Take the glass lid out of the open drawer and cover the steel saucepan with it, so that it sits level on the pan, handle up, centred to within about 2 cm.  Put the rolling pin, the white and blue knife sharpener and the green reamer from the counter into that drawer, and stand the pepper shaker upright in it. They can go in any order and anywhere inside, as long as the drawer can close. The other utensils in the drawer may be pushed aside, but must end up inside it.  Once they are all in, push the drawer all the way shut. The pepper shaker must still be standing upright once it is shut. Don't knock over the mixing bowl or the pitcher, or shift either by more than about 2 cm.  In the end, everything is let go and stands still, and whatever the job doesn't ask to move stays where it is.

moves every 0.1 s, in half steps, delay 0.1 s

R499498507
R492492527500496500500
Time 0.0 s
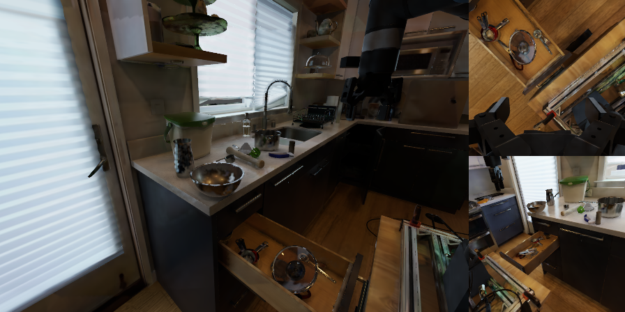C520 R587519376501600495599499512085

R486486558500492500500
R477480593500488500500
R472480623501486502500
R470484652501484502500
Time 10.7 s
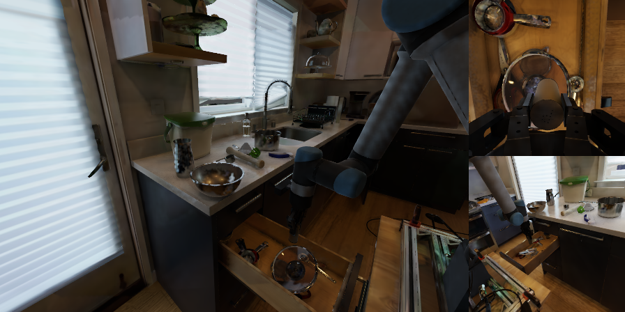C520 R557621384499600502568499573030

R565522316
R555508365
R536502417497500499490
R515502465
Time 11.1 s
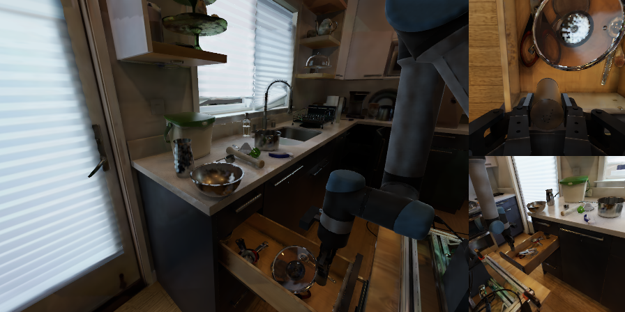C520 R567625352500600501567500575030

R503502492
hold
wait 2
R498512501
R495538504
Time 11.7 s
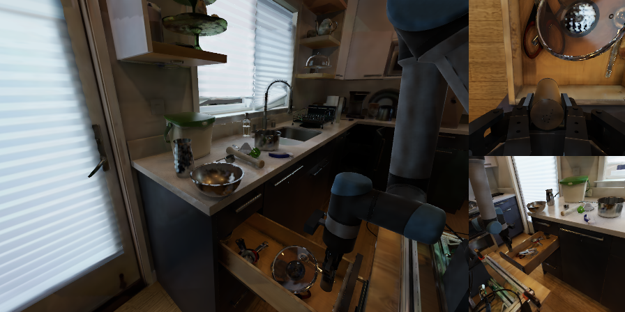C520 R568625350500600500567500575030

R492572506
R493600505
R500610500
R507602495
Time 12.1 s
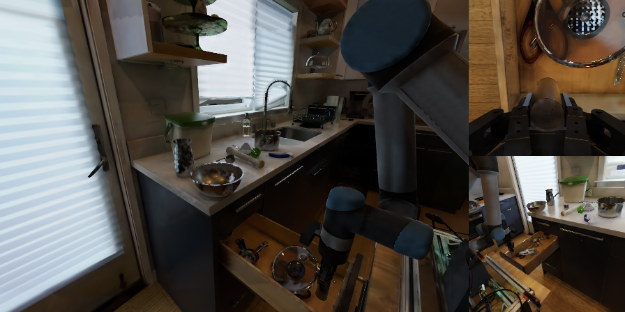C520 R567638350500600500567500575030

R508570492
R505534496
R500510500
hold
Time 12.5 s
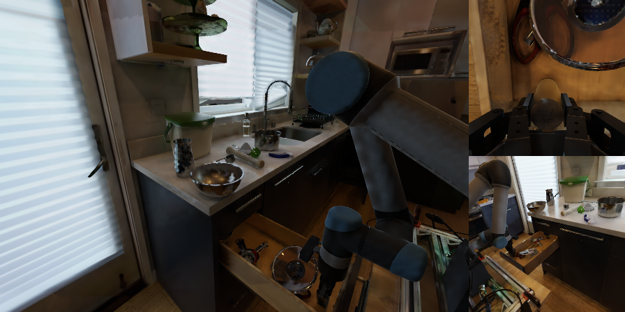C520 R568650349500600500567500575030

hold
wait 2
R500510500
R500518500
R500520500
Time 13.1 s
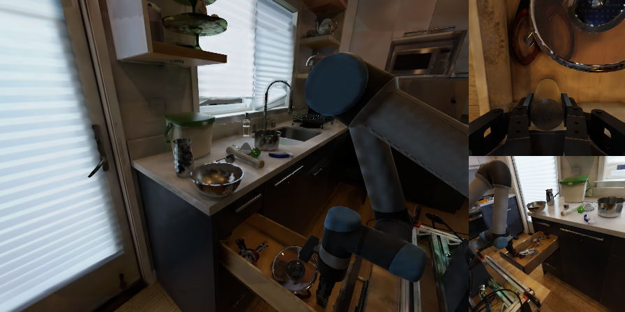C520 R568651350500600500567500575030

R500516500
R500510500
R500508500
hold
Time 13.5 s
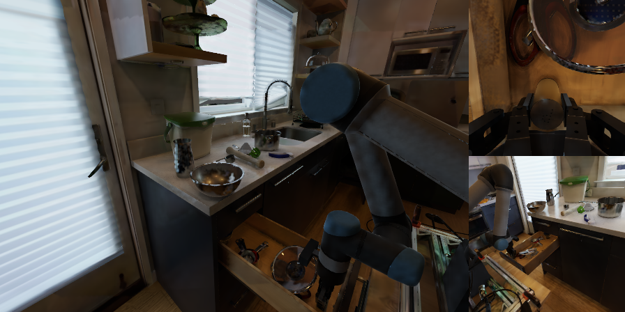C520 R568653349500600500567500575030

hold
hold
hold
R500502500500500500516
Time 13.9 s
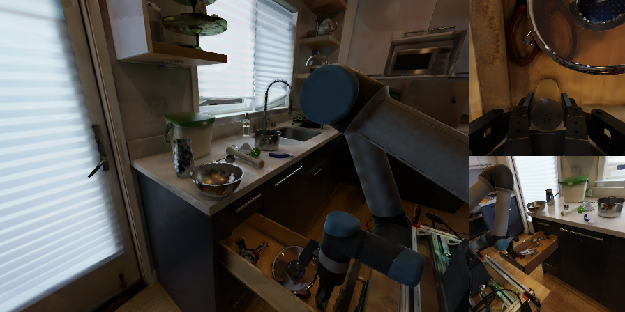C520 R568654349500600500567500575030

R500500500500500500516
R500500500500500500516
R500500500500500500509
hold
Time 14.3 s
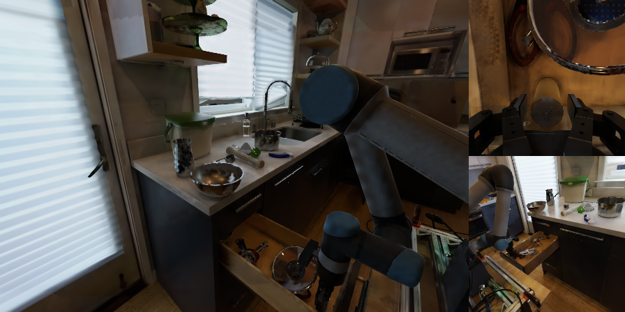C520 R568654349500600500567500575046

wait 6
R500488500
R500476500
R500472500
R500470500
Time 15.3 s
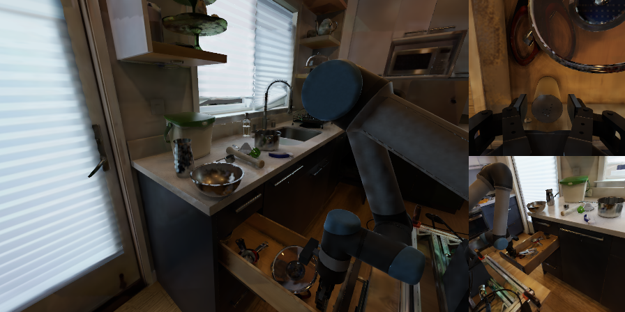C520 R568651349500600499567500575046

R500470500
R498470501
R500470500
R500468500
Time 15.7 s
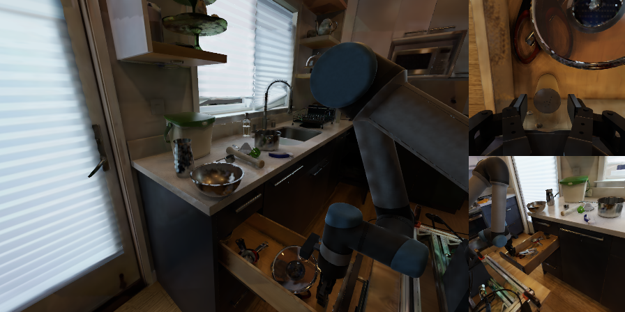C520 R568647349500600499567500575046

R500470500
R498482501
R500492500
hold
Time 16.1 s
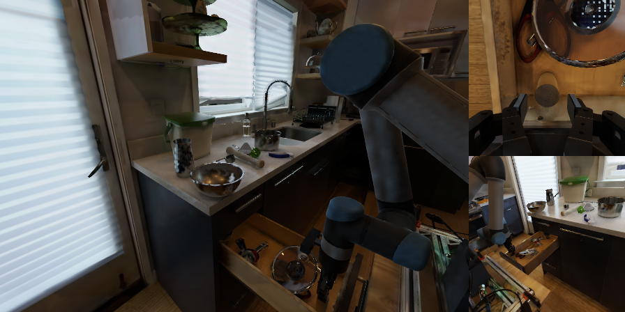C520 R568643350500600499567500575046

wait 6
R506500508494504502500
R515496524485514511500
R524490540477524518500
R520488537479522518500
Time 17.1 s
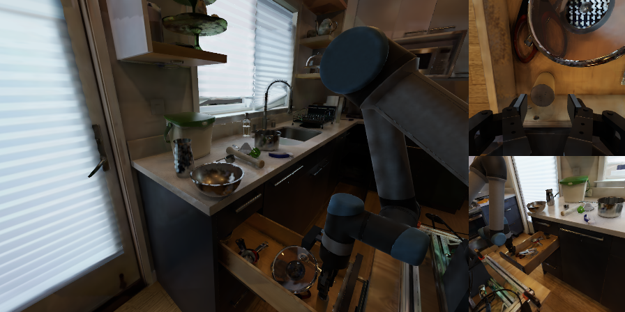C520 R570642352496600494570507571046

R511494521489512509500
R502498506
hold
hold
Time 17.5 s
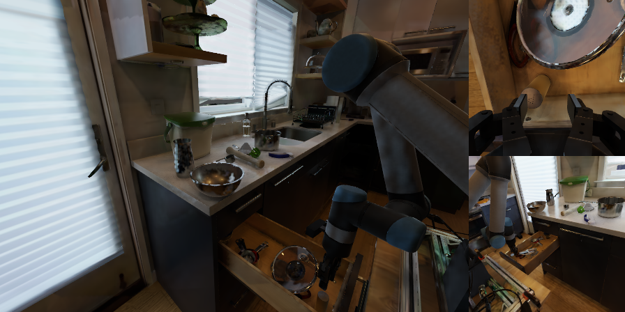C520 R572641356489599488575516565046

hold
R502502504499502503500
R503502512492508508500
R506502524484518513500
R509502537478528520500
R512498549474536526500
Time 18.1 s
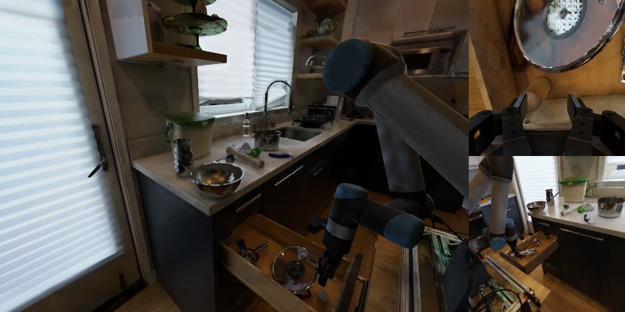C520 R572640359483597483578524558046

R513494562476540534500
R515486570477544538500
R518480577482544540500
R522476577488544538500
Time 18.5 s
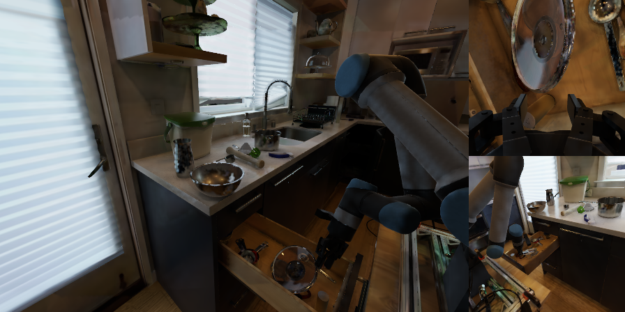C520 R575639370457588477582548532046

R523476573493538534500
R521480559494532527500
R515486539497520519500
R509494516499510509500
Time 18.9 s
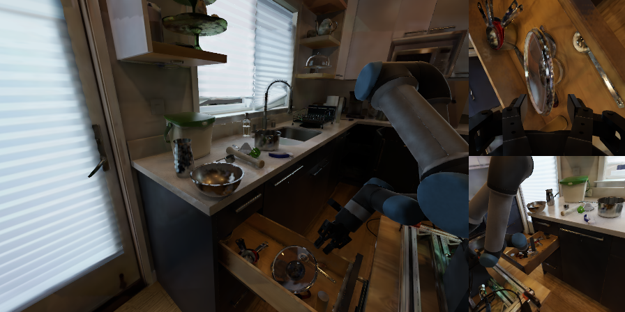C520 R578634383437576486575565511046

R503500501
hold
hold
hold
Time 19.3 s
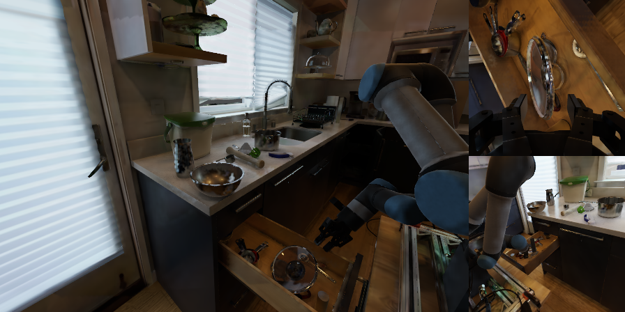C520 R579634384434574487574567509046

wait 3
R494510501502496499500
R487520501503492501500
R487522499503492501500
R487522499503494501492
R484522498504494500492
